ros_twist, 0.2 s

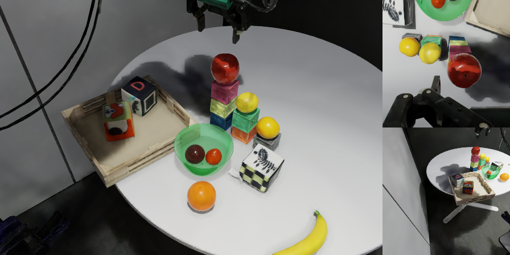R 744 -26 322, 12 0 -99, -7 100 -1, 87. Camera 162 -402 746, 54 42 -73, 62 -79 0

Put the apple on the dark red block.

twist: {linear: {x: 0.021, y: -0.002, z: -0.007}, angular: {x: 0.00, y: 0.00, z: 0.00}}
gripper: {position: 0.087}
